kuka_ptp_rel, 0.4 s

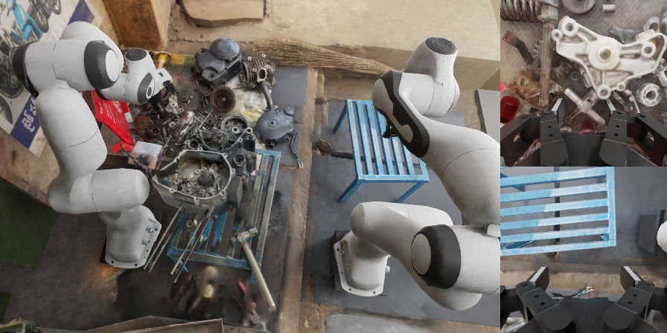R joints 1 -40 0 -153 1 112 45, 333 -391 318, 0 1 -100, -100 -1 0, 85. L joints 13 23 -8 -139 9 162 -1, 483 423 20, 0 -1 -100, -74 -67 1, 46. Camera -282 -17 1219, 42 3 -91, 11 -99 2

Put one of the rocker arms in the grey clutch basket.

L: PTP_REL {A1 0.36, A2 -0.01, A3 -0.33, A4 -0.02, A5 0.35, A6 -0.03, A7 -0.31}
L: GRIP(46.3)
